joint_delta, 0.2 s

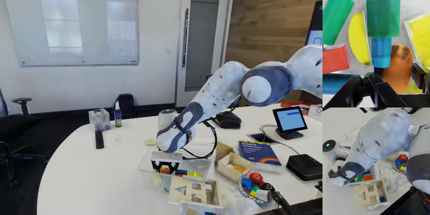R joints 31 70 -2 -77 3 146 49, 606 345 16, 0 0 -100, 38 93 0, 52. Camera -141 615 676, 89 -29 -36, -30 -95 3

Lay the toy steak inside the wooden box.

R499499500497500501499461
